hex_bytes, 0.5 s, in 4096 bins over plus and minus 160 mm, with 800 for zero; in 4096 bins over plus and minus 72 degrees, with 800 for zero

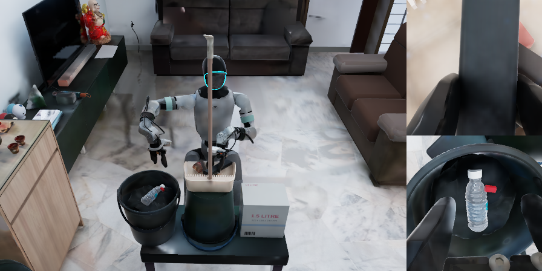R -212 1063 1262, 14 99 -10, 81 -17 -57, 55. L 58 1104 1267, -25 68 -69, -83 21 51, 45. Camera 1900, 0 58 82, 100 0 0

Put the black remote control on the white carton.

800800800800800800406870845769809802800FFF
